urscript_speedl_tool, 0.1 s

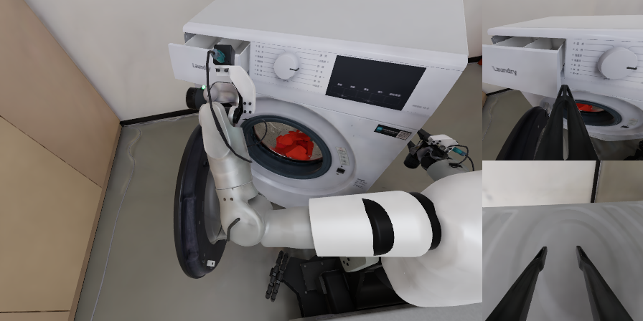R 521 593 499, -1 11 99, -2 99 -11, 41. L -32 272 407, 23 18 95, 97 -1 -24, 0. Camera 1081, -9 81 57, 99 11 0

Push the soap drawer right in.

speedl(in_tool([0.000, 0.000, 0.000, 0.00, 0.00, 0.00]), a=5) # right
rq_move(0) # right
speedl(in_tool([-0.014, -0.060, 0.012, 0.28, -0.10, -0.07]), a=5) # left
rq_move(255) # left
